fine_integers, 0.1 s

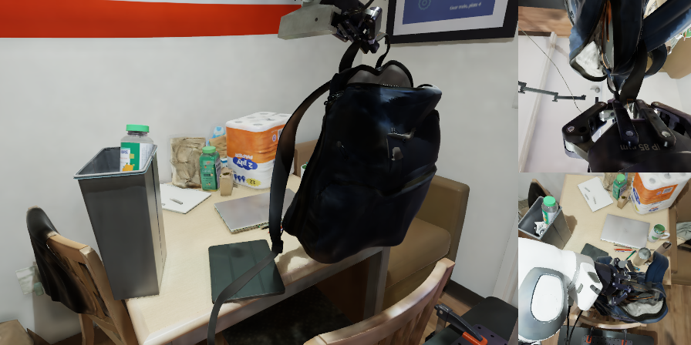R 425 -54 602, 0 -78 -63, 100 2 -3, 17. Camera -59 508 603, 80 -48 -36, -52 -85 -3
42499,-5390,60177,16608,17219,-8259,1723

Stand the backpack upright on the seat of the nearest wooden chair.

40396,-6680,57506,16772,16879,-8147,41
